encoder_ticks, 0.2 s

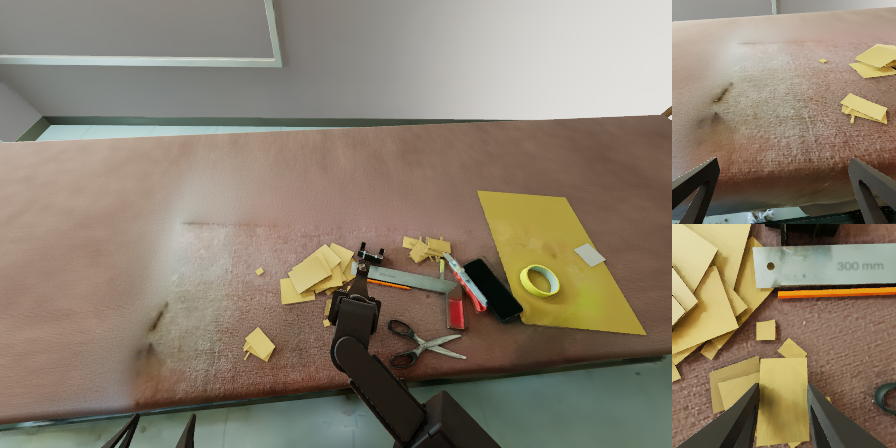R joints -51 3 56 -59 -40 -57 70, 592 -73 45, 38 -9 -92, -24 -97 0, 36. L joints -16 -13 9 115 14 -4 -31, 376 291 76, 94 -1 -35, -2 -100 -3, 99. Camera 426 -17 658, 55 -2 -84, -1 -100 1
1463,2084,2688,1374,1598,1400,2844,36,1869,1901,2156,3355,2208,2003,1692,99

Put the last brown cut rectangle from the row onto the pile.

1458,2089,2716,1322,1605,1431,2857,32,1869,1901,2156,3355,2208,2003,1692,99
